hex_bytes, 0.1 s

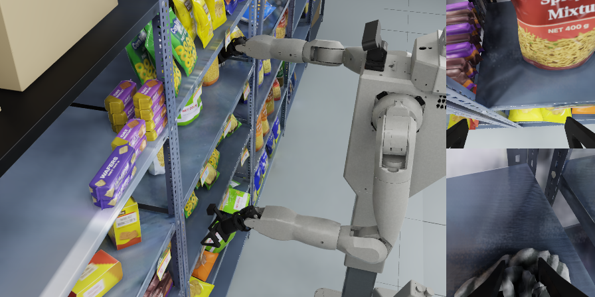R -54 1266 2480, -69 57 44, 54 0 84, 30. L -59 1519 1511, -77 62 16, 31 14 94, 89. Base. Camera 1294, 0 59 81, 100 0 0

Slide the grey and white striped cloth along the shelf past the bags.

8167C581F80A80D801FFF800800800800800800037800800800
